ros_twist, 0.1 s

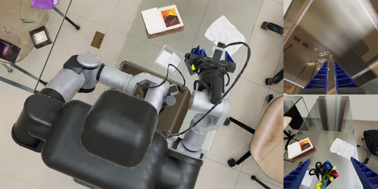R 445 -217 234, 81 13 -58, 15 -99 0, 103. L 194 -67 32, 0 0 -100, -74 -68 0, 16. Camera 109 -67 1408, 7 3 -100, 36 -93 -1

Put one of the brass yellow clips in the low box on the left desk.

right_twist: {linear: {x: 0.000, y: 0.000, z: 0.000}, angular: {x: 0.00, y: 0.00, z: 0.00}}
right_gripper: {position: 0.103}
left_twist: {linear: {x: 0.011, y: 0.004, z: -0.020}, angular: {x: 0.00, y: 0.00, z: 0.00}}
left_gripper: {position: 0.015}
